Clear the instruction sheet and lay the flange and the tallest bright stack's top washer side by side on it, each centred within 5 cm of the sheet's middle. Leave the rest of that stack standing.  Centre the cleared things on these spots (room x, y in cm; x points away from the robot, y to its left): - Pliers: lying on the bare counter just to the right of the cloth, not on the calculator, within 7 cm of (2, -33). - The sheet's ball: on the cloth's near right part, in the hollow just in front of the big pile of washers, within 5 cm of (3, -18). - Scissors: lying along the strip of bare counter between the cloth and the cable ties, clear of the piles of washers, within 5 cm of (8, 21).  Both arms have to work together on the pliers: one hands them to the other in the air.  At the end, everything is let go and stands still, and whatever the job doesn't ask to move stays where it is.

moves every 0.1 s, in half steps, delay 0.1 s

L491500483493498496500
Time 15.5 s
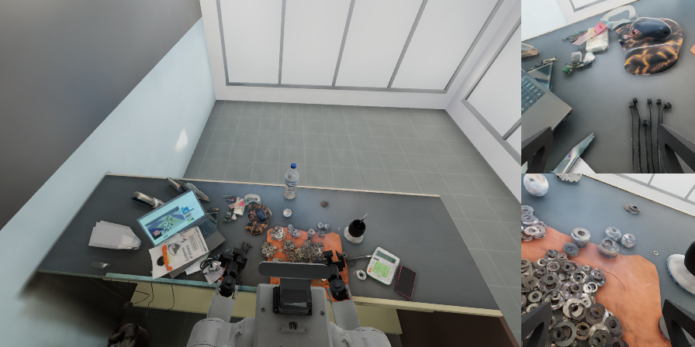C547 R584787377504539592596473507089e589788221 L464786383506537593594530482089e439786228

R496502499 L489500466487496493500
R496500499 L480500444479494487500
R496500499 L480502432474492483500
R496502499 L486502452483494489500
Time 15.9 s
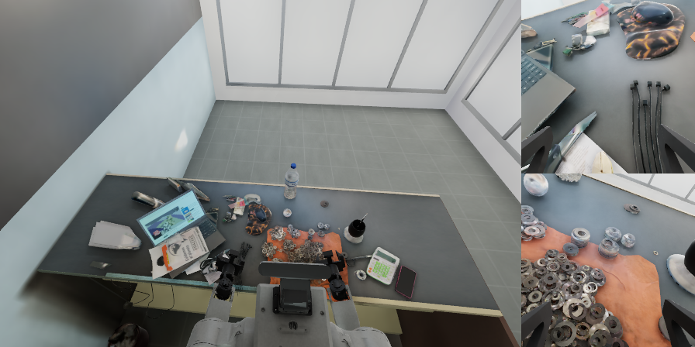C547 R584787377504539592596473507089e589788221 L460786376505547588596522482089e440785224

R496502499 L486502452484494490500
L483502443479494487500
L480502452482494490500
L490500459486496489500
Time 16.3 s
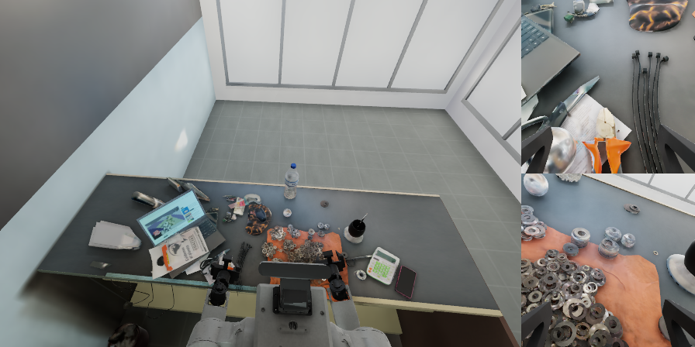C547 R584787377504539592596473507089e589788221 L456787366505558581598514485089e442782217

L494500463486496489500
L486502463486494492500
L491498469490496493500
L494500477492502497500e384460498
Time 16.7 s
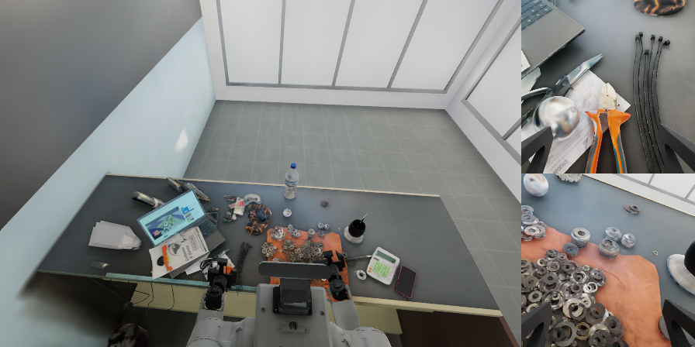C547 R584787377504539592596473507089e589788221 L454787359506565576599505488089e440778213

L494500480492502500500e405464499
L494500483493502499500
L497498486496500499500
L497500486496498496500
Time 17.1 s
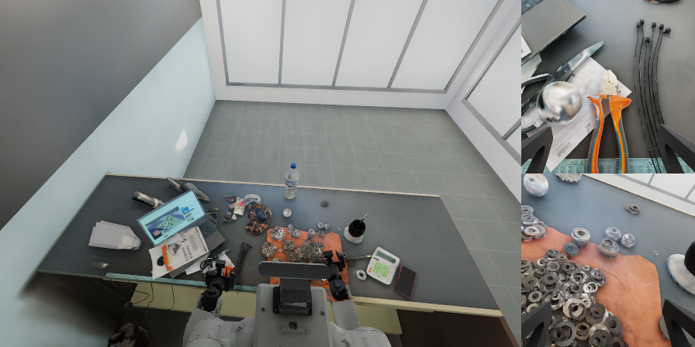C547 R584787377504539592596473507089e589788221 L452787355507569572599503488089e423772213

L497500486496498496500e465478496
L497498486494500497500e460478497
L497498492
hold
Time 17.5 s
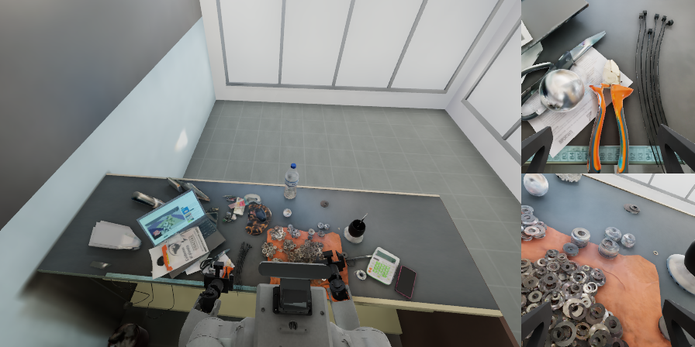C547 R584787377504539592596473507089e589788221 L451788353507571570599501489089e419769212

hold
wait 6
L501518499500500500492
L504538496500500500492
L503552494500500500484e459472496
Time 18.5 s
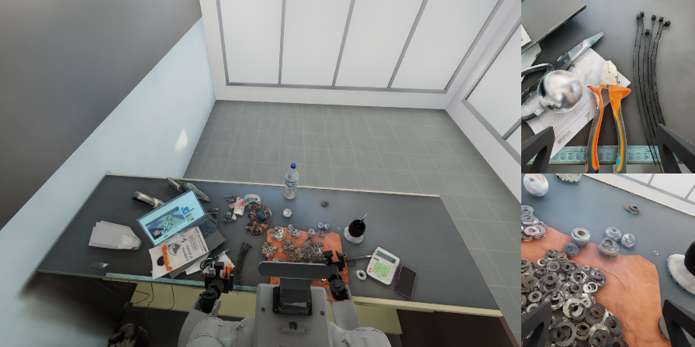C547 R584787377504539592596473507089e589788221 L452788352508571570599500488084e417768212

L497556494499500501489e451470502
L496546496499502504494
L496534499
L500522500
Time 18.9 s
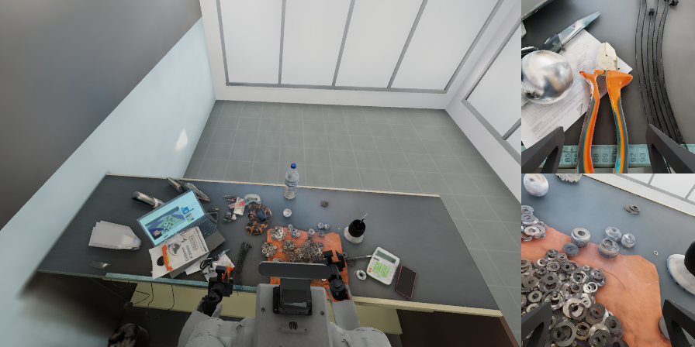C547 R584787377504539592596473507089e589788221 L452798351508571570599500488069e411764211

L497520500e468484510
L496518501e460482514
L497520500
L496516501
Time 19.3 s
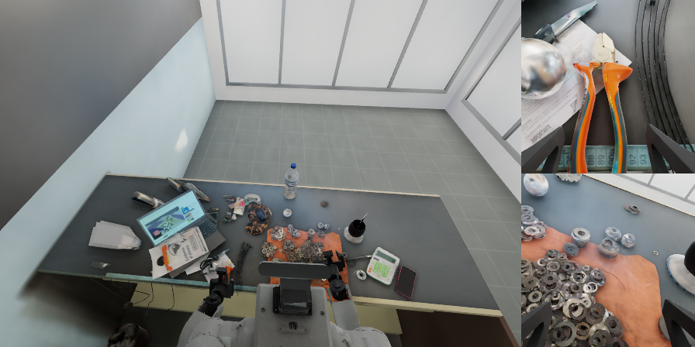C547 R584787377504539592596473507089e589788221 L453802351509571570599500488069e407762213

L499516501
L497516500e476488510
L496512501e472486511
L496506501
